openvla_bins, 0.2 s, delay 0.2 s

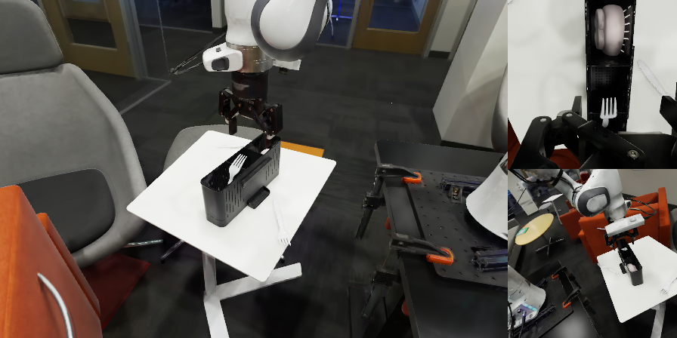R -10 -65 689, -2 79 62, 82 37 -44, 88. Camera 532, 2 -79 -61

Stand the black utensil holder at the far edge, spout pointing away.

128 128 128 128 128 128 255
